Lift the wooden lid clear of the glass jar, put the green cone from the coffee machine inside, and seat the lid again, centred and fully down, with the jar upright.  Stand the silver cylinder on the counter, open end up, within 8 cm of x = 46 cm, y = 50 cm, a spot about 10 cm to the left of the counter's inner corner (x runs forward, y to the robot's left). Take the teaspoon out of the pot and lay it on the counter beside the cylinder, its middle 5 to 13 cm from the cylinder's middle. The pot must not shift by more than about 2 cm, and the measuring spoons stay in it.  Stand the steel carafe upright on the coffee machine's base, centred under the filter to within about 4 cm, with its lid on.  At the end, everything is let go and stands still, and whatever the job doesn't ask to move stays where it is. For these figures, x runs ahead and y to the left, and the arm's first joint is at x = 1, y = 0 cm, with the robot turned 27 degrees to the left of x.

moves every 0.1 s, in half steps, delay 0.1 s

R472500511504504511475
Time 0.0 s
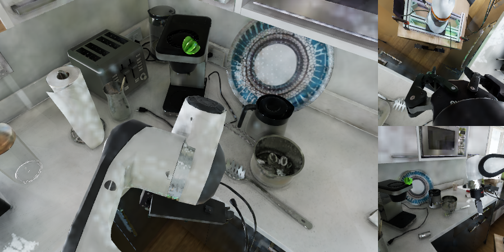C552 R485656300476594477403476505088e477576200

R443500525507508523475
R445500524507508523478
R435502532509510527488
R424502537510510532500
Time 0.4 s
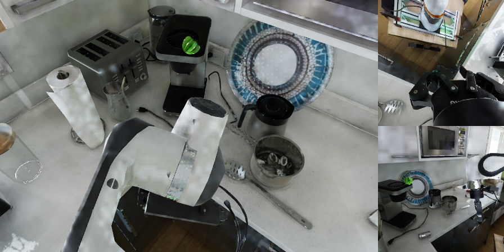C552 R479656301468592480405468507063e477576200

R428502536510510530500
R422502538510512532500
R416502540513512534500
R425500535512512532500
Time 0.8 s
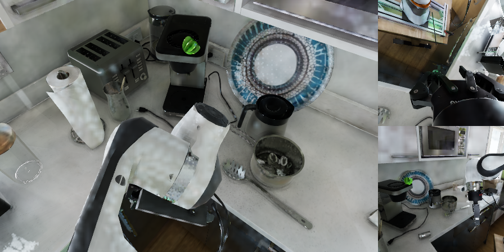C552 R466656307451586487413452511062e478576201

R421500536513510534500
R417500537514512536500
R427500534512510532500
R423500535513510534500
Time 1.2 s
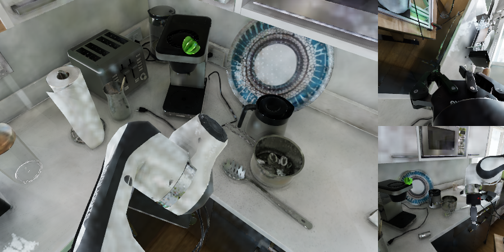C552 R454656312437578494422438513062e480576201

R418500539514510536500
R428500536512510532500
R426502537512510532500
R421500540513512534500
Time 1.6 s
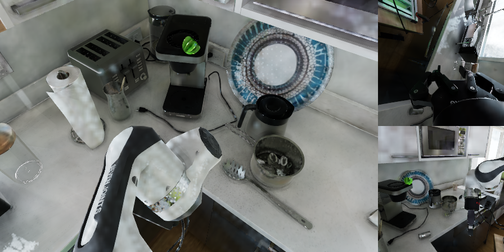C552 R443656316425567502434426513062e481575202

R429500535512510532500
R428502536510512532500
R422502540511512534500
R432502537512512530500
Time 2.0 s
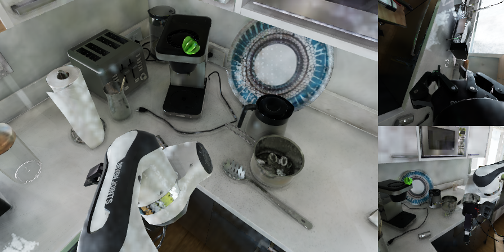C552 R431655321415552509449415512062e483575205

R428504538512512532500
R423502542513512534500
R432502537512510530500
R429506540511512528500
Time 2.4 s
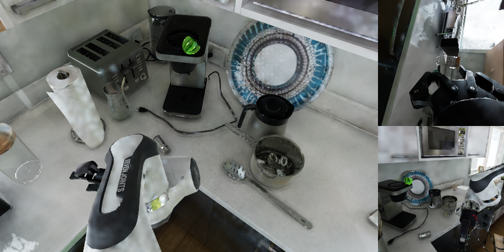C552 R420655326408536516465407510062e483574211

R426504543512512530500
R431504539511512528500
R427508540510510526500
R422508544510510524500
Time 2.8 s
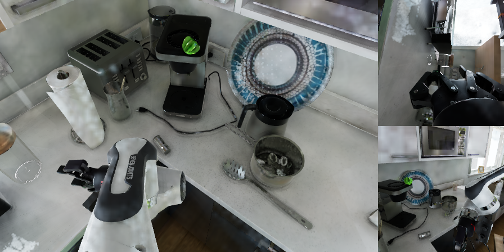C552 R410655330405523522478403507062e483573217

R412504547510510526500
R406500553509508522500
R403498557509506520500
R403496558508504518500
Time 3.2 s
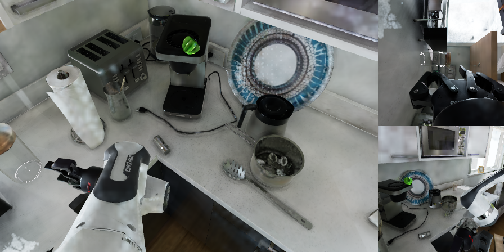C552 R397656335405509529491400504062e479573228

R429496548507502515500
R430498550506502511500
R431498552505502509500
R426494551505502509500
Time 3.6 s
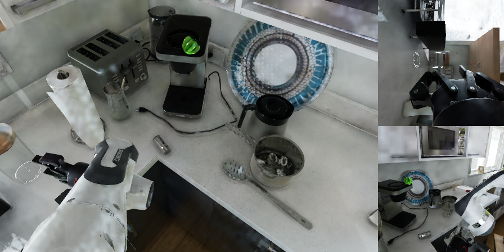C552 R387656341405504530497400503062e474574236

R429496546504502507500
R438498541504502505500
R449500537
R457500535
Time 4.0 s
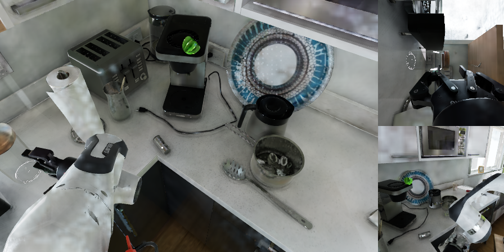C552 R379655345405500530500400502062e471575242

R464500533
R467500529
R471502526
R472502524
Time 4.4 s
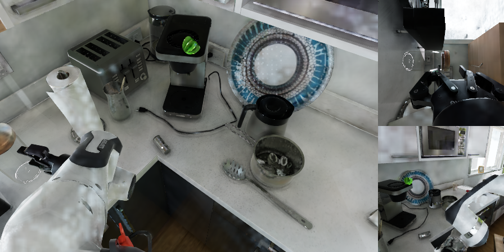C552 R375655347404499529501400501062e469576245

R472502524
R474500523
R480500521
R485500518
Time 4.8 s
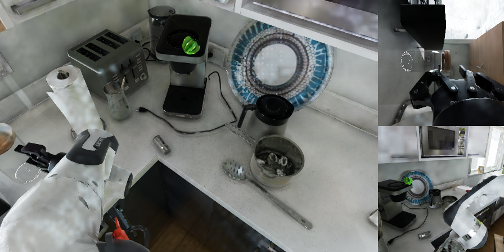C552 R372655349404499529501400501062e468576247

R488500516
R490500514
R490500514
R492500513
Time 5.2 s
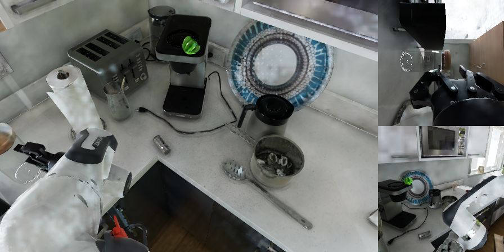C552 R372655349405500530501400501062e468577247

R491500511
R494500508
R497500505
hold
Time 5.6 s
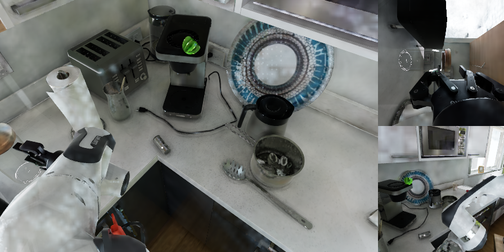C552 R370655351405500531500400501062e467577248

hold
hold
hold
R485498511500500500478
R471496520500500500478
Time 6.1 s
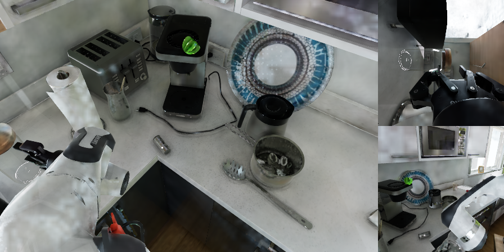C552 R370655351405500531500400501059e467577249

R467496521500500500482
R462498520500500500492
R464500520
R468502519
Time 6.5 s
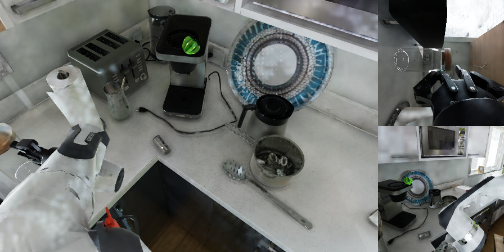C552 R365654353405500531500400500040e465578250

R473502515
R477502514
R479500513
R480500511
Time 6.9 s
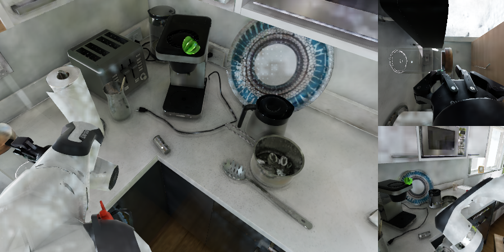C552 R362654355405500531500400500040e463579253

R480500511
R483500507
R489500506
R493500504
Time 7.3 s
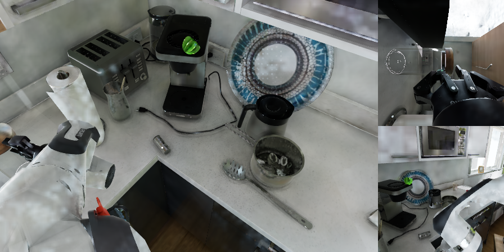C552 R359654356405500531500400500040e462580254

R497500505
hold
hold
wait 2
R500500500500500500460
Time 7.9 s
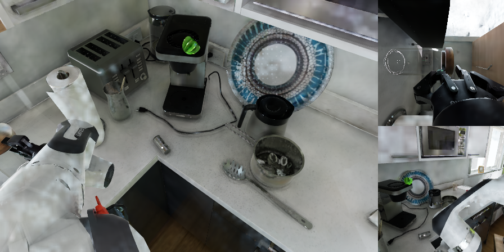C552 R359654357405500531500400500040e462580254

R500500500500500500460
R500500500500500500464
R500498500500500500474
R502498499500500500475
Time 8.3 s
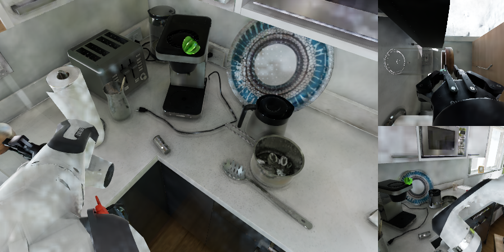C552 R359654357405500531500400500026e462580254

R502498499500500500475
R504472499500500500475
R506446498
R533442485
R560444470
R583454457
R604470445496496499490
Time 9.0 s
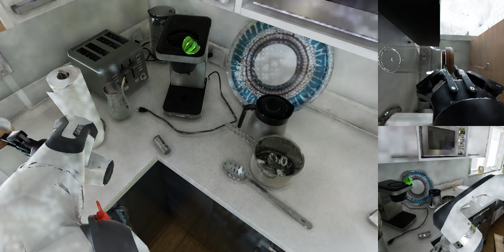C552 R362648357406499533500400498025e465578250

R612478437496494501490
R612480430495494504490
R584482435495492504490
R581488432495492504490
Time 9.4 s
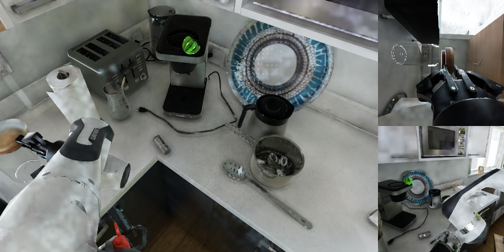C552 R377648354406501535498400499025e470575243

R582494429497492505490
R592498428497492505490
R578496437497492505490
R577504438497492505490
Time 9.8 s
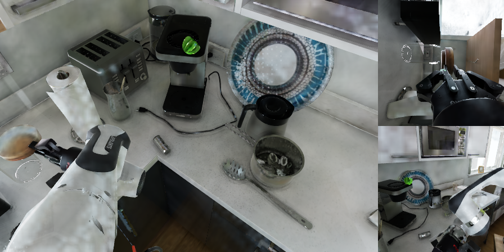C552 R387649349406502534498400500025e474574238

R576514436497492505490
R581524432497492505490
R567516441499492504490
R563524442502492506490
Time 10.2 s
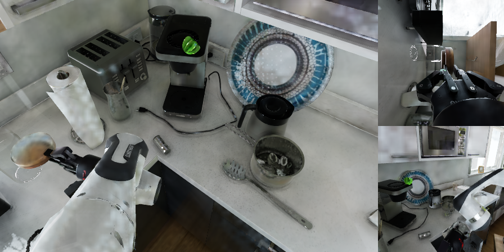C552 R396653345406502534498400501025e476573235

R561530441502492506490
R566542439502492506490
R554534447502492506490
R554540451502494506490
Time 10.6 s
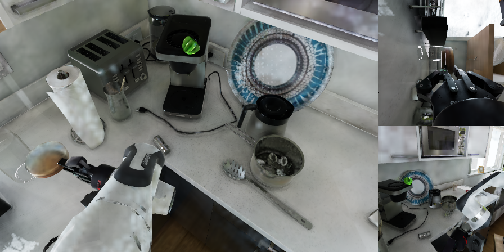C552 R406661340406502534498400501025e478573236

R554546451502492506490
R559556449502492506490
R547542456502492506490
R549544457502494506490
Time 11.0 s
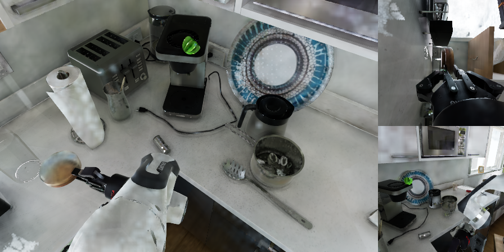C552 R414669337406503534497400501025e479574239

R550546454502492506490
R557554450501492508490
R547540456501492508490
R547544456501494508490
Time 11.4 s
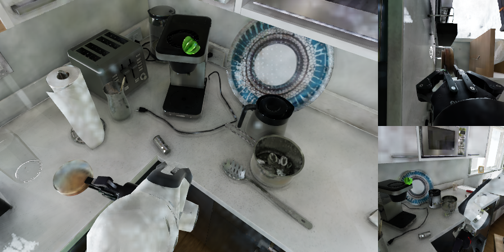C552 R421677334406503534497400501025e479575245

R548546453501494508490
R552550452501494508490
R543538457501494508490
R530536463501494510490
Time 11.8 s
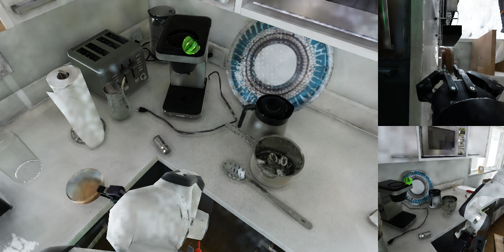C552 R429687331406504534496400501025e480578253

R515532468501492510490
R508530472503492510490
R505528477502492508490
R507520481501492508490
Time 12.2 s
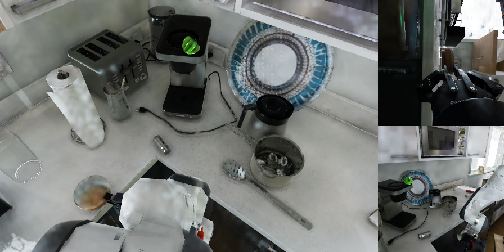C552 R431693329406504534496400501025e481581260

R505512484501492510490
R505500484501492510490
R503498482501494510490
R502496480501494510490
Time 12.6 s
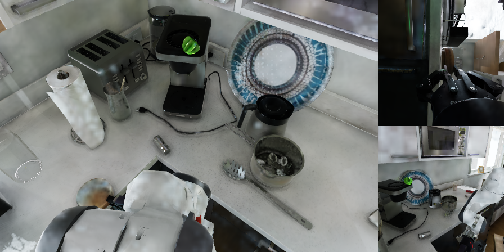C552 R432698329406504533496400501025e480584265

R502498480503494510490
R502504480501494508490
R502504480501494508490
R502502480500494506490
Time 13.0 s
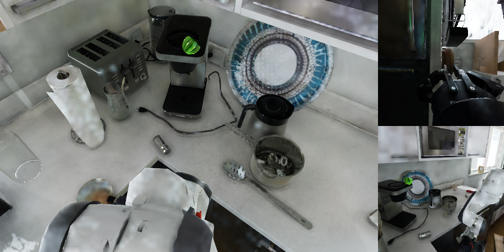C552 R432699329406502533498400501025e480585267

R500502481499494504490
R500502481499494504490
R500500481499494504490
R500500481499494504490
R500500481499494504490
